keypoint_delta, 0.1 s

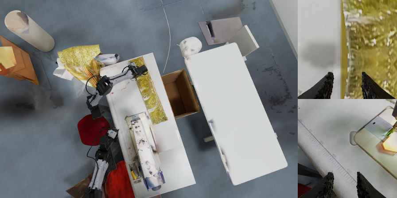R -265 1348 -103, 34 65 68, 89 0 -45, 31. L -130 1402 384, -14 94 30, 93 3 36, 37. Camera 1436, 0 99 11, 100 0 0

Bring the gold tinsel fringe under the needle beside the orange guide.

R500500500504500498496500502 L499517500500499500508501504
